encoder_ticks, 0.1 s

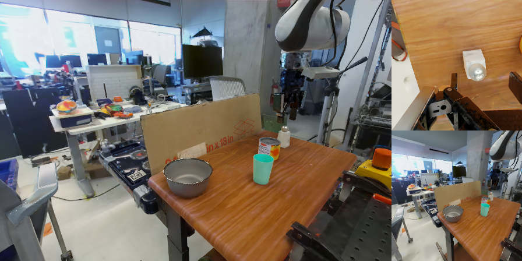R joints -15 30 -5 -110 3 140 -18, 584 -217 103, -2 0 -100, 8 100 0, 66. Camera 255 423 294, 76 -56 -33, -59 -81 -1
1875,2394,1988,794,2085,3644,1844,66

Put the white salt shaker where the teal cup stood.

1857,2452,2003,810,2088,3694,1761,66
